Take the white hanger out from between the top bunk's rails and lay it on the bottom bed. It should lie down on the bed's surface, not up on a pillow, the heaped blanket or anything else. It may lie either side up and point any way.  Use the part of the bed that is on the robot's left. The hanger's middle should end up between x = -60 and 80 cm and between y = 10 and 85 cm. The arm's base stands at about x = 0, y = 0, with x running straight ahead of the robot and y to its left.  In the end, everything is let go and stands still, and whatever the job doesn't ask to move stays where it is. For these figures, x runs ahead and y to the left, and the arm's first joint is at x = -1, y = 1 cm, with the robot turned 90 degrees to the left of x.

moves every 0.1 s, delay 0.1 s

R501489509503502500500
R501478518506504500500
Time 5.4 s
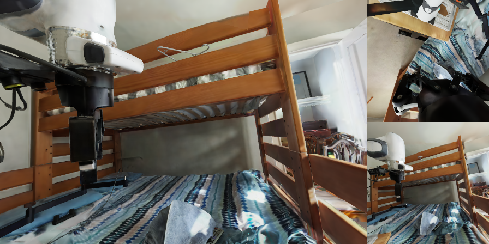C494 R458516318487596525460471587089e350431280

R502459533511507500500
R502444544515509500500
R500434549517509500500
R498430551518510500500
R498430551518510501500
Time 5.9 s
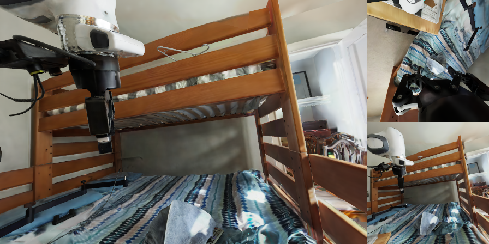C494 R460503330491591540467459585089e349432278

R497431551518510501500
R497432550518510501500
R498432550518510502500
R499433550518510501500
R502433550518510501500
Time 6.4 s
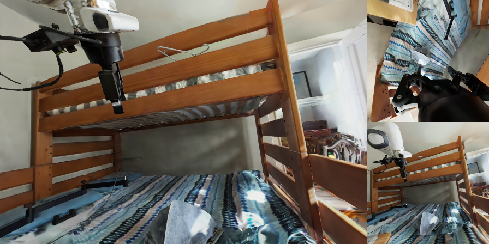C494 R460478349497579561477440577089e347435275

R503434550518511500500
R503434551518511500500
R503433551518511500500
R503433550518511501500
R503433550518511501500
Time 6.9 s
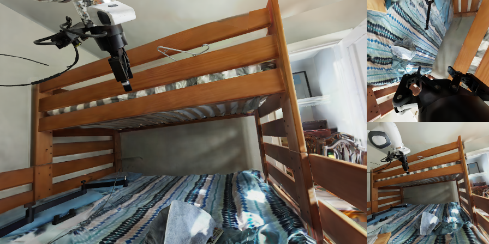C494 R461455368506564577485424564089e346435274

R504433549518511501500
R504433550518511501500
R505434550518511501500
R506434551518510501500
R507434551519510501500
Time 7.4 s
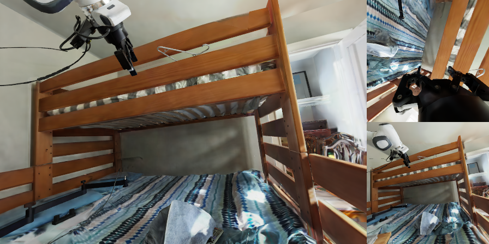C494 R461431386518545588492412547089e347435276

R508434552519510501500
R508434552519510502500
R508433553518510502500
R509432553519509502500
R509431553519509502500
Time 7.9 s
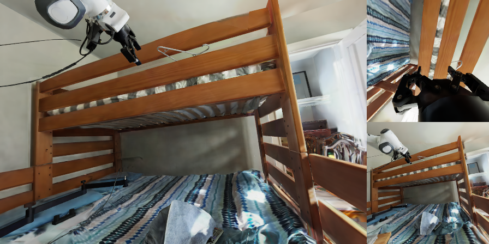C494 R462408404530524592496404526089e351431281

R510431553519509502500
R510439547517508502500
R510446541515507502500
R511462527511505502500
R511475515507503502500
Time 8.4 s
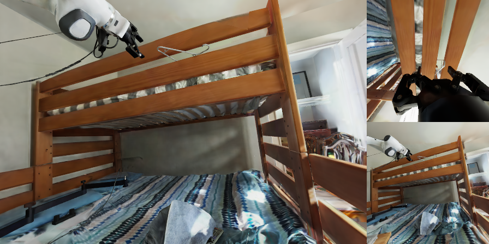C494 R462387421539506592498400508089e359426289

R510485506505502502500
R508489501504502501500
R505491500503501501500
R504492501
R503494501
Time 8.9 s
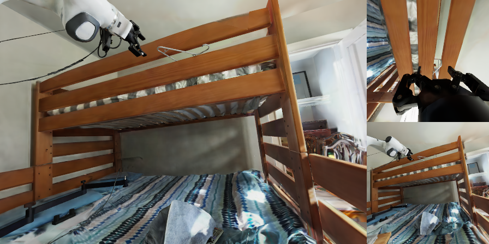C494 R464384423541503591499400504089e362425292

R502497501
R501499501
hold
hold
hold
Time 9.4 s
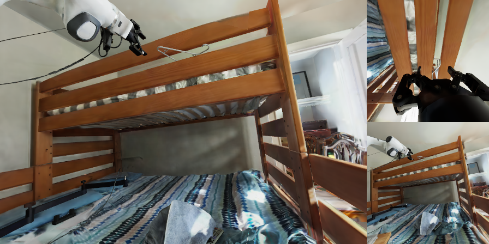C494 R464382423541502591499400503089e362425293

hold
R507492511500501500460
R514483523500502500460
R520477534500502501460
R524475540499502501460
R527473541499502501470
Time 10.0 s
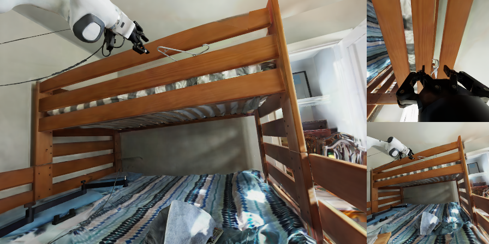C494 R467378430542502591500400503056e367424298

R521479530500501501480
R519484528501500501490
R516489527
R514492528
R512494526
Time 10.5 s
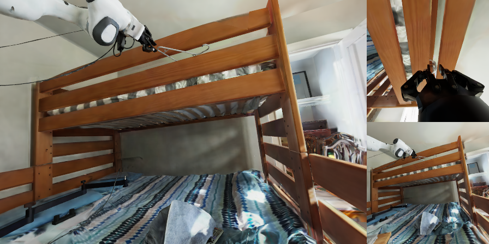C494 R474373440543502590501400502036e377422306

R508495518
R506496515
R503497514
R502499514
R502500514
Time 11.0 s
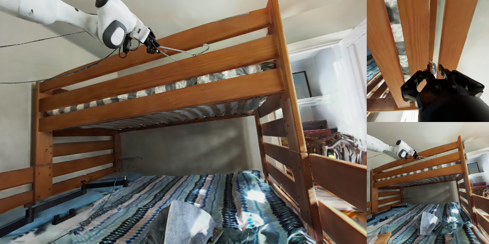C494 R478372445543502590501400501036e385422310

R502501513
R502501513
R502501513
R500501511
R499501508
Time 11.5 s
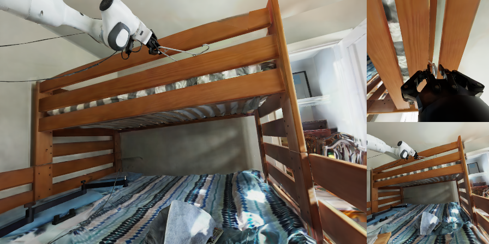C494 R480371449543502590501400501036e389423312

R497502506
R496502505
R495502505
R495503504
R497503504
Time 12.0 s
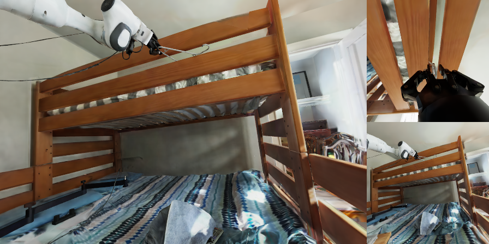C494 R480371450543502590501400501036e391423312

R498503502
R499503501
R500502501
R499502501
R499502500
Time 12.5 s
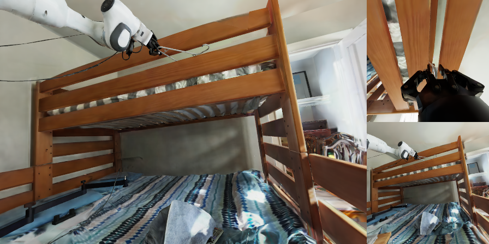C494 R479371451543502590501400502036e391423312

hold
hold
hold
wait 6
R500500499500501500464
R500500499500501500464
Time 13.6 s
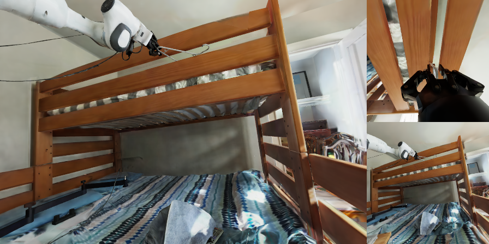C494 R479372451543502590501400502035e391423312

R500500499500501500467
R500500499500501500478
R500500499500501500487
R500499499500501500493
R500500499500501500493
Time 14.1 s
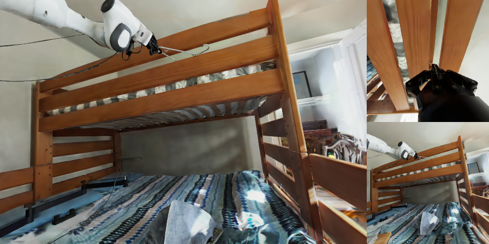C494 R479372451543502590501400502008e391423312

R501500499499501499493
hold
R502499499
R502499499
R502499499
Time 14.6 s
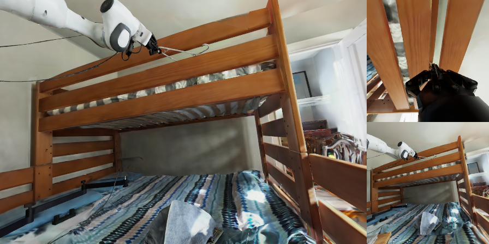C494 R479372451544503590501400503008e390423312

hold
hold
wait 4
R498494498
R498489496
R495486482
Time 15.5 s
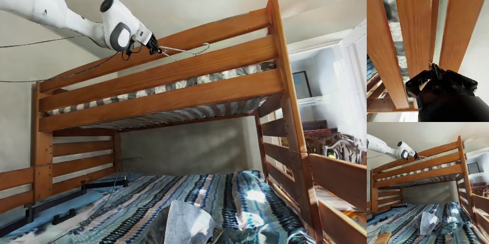C494 R479371450544503590500400503008e390423312

R493485469
R493488471
R489492465
R485498463
R484501457
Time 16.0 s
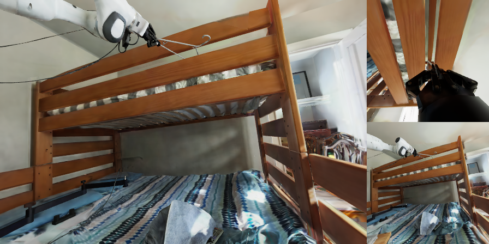C494 R479366441546502589501400502008e383422309

R486503464
R485504462
R485506460499497500493
R484507456499497500493
R486506464499496500493
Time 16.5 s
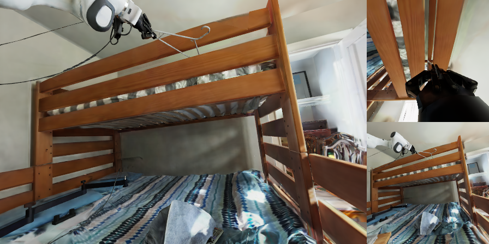C494 R476365426546502589501400502008e372423303

R484506463499496499493
R483507462500496499493
R483507457500496499493
R484506466500496499493
R484506465500495499493
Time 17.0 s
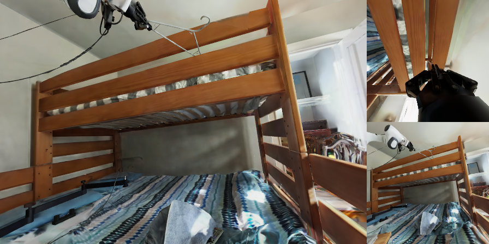C494 R473365411547503588501400502008e362425296

R483506463500495499493
R483506459500495499493
R485504467500495499493
R483507466500495499493
R483509465500494499493
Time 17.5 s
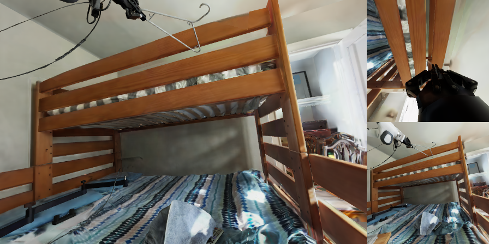C494 R470365396548503588502400503008e354428290

R482512461500494499493
R485510469500494499493
R484522480499494500493
R485535490498494501493
R485546495497493502493
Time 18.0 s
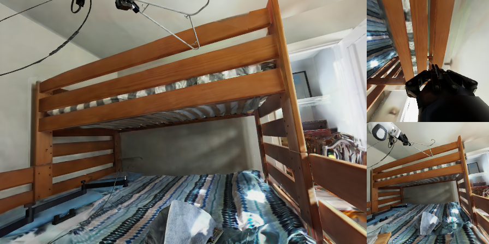C494 R466369383548505588503400504008e347433284

R488536497498493501493
R488537501499493501493
R488538505499493502493
R487544508499493502493
R489535508499494501493
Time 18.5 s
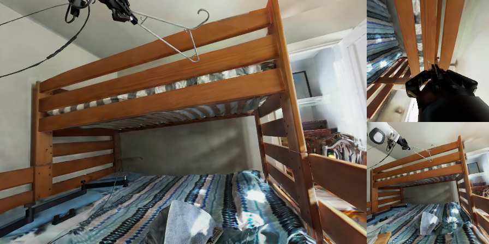C494 R464384382546511588508401509008e341437281

R488536509499494501493
R488537510499494501493
R487542512499494502493
R489533510500495501493
R489534510500495501493
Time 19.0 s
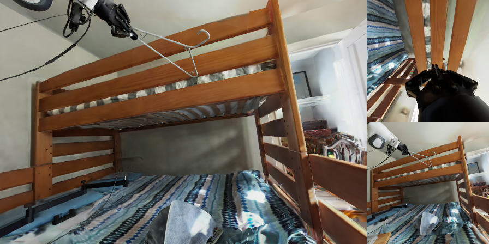C494 R462400384543517588513402513008e338439278

R489536510500495501493
R489541512500495501493
R490532510500496500493
R490533510500496500493
R489534511500496500493
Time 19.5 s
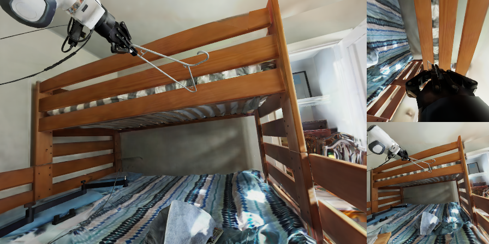C494 R460415386541523588517403517008e336442276

R489539512500496501493
R490531511500496500493
R490532511500496500493
R490534511500496501493
R489539512500495501493
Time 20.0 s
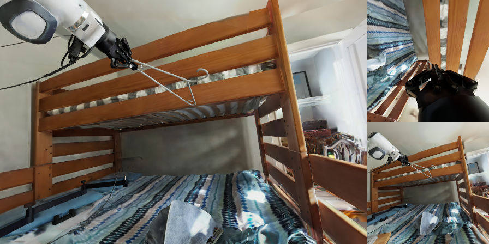C494 R459430388539528588521404521008e335443275

R490530511501496500493
R489532511500496500493
R489533512500496501493
R488539513500495501493
R489530512500496500493
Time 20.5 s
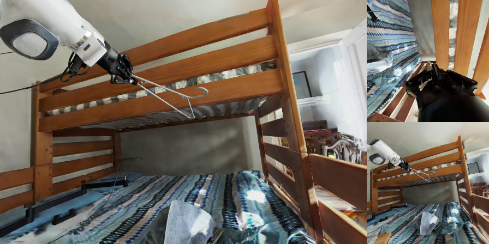C494 R457445390537532587525406524008e335444273

R489532513500495500493
R489534515500495501493
R489539517500495501493
R492531516500495501493
R492533519501494501493
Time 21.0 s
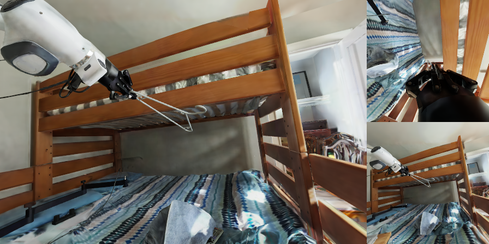C494 R455459392534536587528408527008e336443272

R492534523502493500493
R492539526502492500493
R493532524501493500493
R493533526501492500493
R493533529502492500493
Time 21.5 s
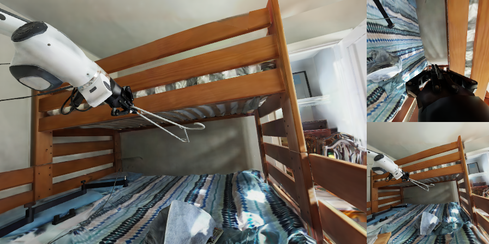C494 R453473396528536589529409528008e342439272

R492538532503491500493
R492531528502492500493
R491532529502491500493
R490532532503489500493
R489535535504488500493
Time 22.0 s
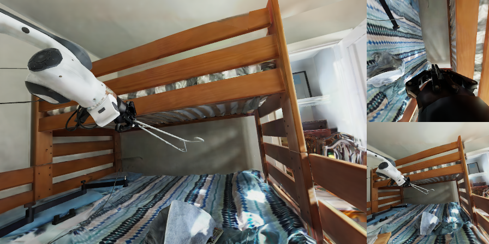C494 R452486402522536590529409530008e350433277

R492528531504490499493
R494530531504491499493
R495530533505491499493
R495533536505490500493
R498526532504492500493
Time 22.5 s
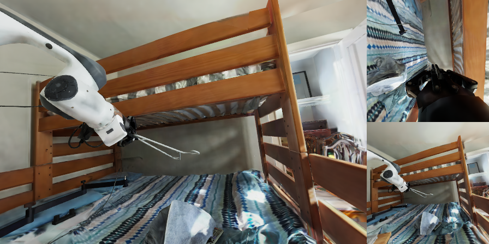C494 R448500408512535593527409531008e359427284

R499528533504492500493
R499530535505492499493
R497534537506491499493
R499528533505493499493
R500530533505493500493
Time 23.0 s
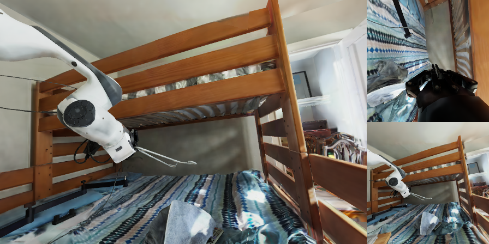C494 R446514416503534594526409532008e374422295

R500532535506493500493
R499536537506492499493
R500530533506494499493
R501532534506494499493
R500534535506493499493
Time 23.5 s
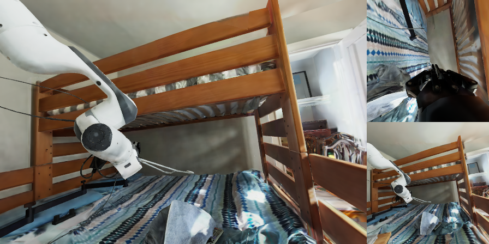C494 R445526422495533594525409533008e388422305

R499538537506493499493
R500531532505494499493
R499534532505494500493
R498536533506493500493
R496540534506492499493
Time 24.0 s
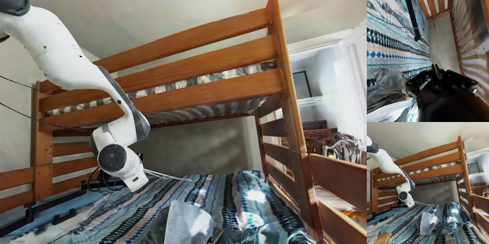C494 R443538429488531594525409533008e404425315

R497535529505493499493
R493538529505493499493
R490539528505493499493
R486543529505492499493
R487535525505493498493
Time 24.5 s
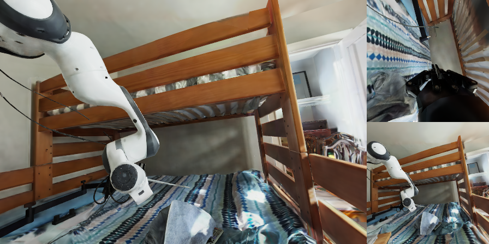C494 R442550436481528594525409532008e418433324

R481537525505493498493
R476538524505494498493
R471541524505494499493
R475534521504495498493
R475535521504495498493
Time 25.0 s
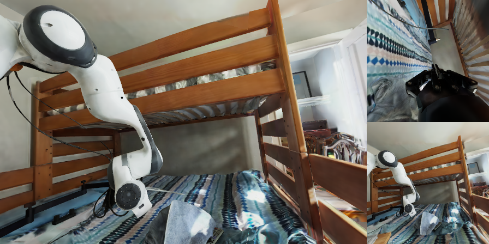C494 R435563441475525593525408532008e428442331

R475536521504496498493
R471540522505496498493
R476534519504497498493
R475537520504497499493
R475539520504497499493
